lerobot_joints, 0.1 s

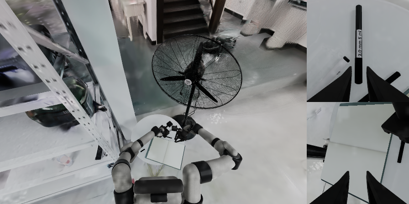R joints -50 61 -60 -99 31 23 -68, 386 -162 120, -25 60 -76, 93 -9 -37, 27. L joints -34 5 -53 -74 25 47 -10, 512 -107 24, 32 -47 -82, -82 -57 0, 23. Camera -73 2 1182, 64 1 -77, -3 -100 -3
{"right_j1.pos": -49.9, "right_j2.pos": 61.1, "right_j3.pos": -60.5, "right_j4.pos": -99.2, "right_j5.pos": 30.6, "right_j6.pos": 23.0, "right_j7.pos": -68.3, "right_grip.pos": 29, "left_j1.pos": -33.9, "left_j2.pos": 5.0, "left_j3.pos": -52.5, "left_j4.pos": -73.6, "left_j5.pos": 25.4, "left_j6.pos": 46.7, "left_j7.pos": -10.0, "left_grip.pos": 26}

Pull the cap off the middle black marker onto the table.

{"right_j1.pos": -49.9, "right_j2.pos": 61.1, "right_j3.pos": -60.5, "right_j4.pos": -99.2, "right_j5.pos": 30.6, "right_j6.pos": 23.0, "right_j7.pos": -68.3, "right_grip.pos": 30, "left_j1.pos": -33.4, "left_j2.pos": 4.3, "left_j3.pos": -52.3, "left_j4.pos": -72.0, "left_j5.pos": 24.8, "left_j6.pos": 46.2, "left_j7.pos": -10.1, "left_grip.pos": 26}
